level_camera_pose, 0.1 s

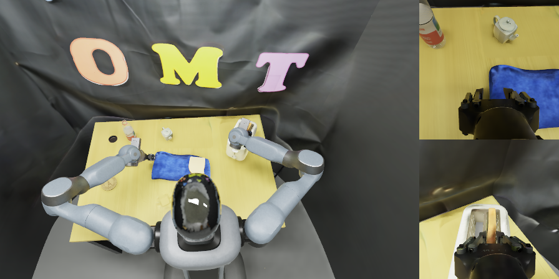R 222 1227 822, 27 75 61, 91 0 -41, 22. L -350 1312 682, 12 91 40, 99 -10 -8, 46. Camera 1406, 0 85 53, 100 0 0
R555807455527575561591500459022 L412828420512591540599490492046

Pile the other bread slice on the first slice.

R556807455527575560591500459017 L412828420512591539599490492047
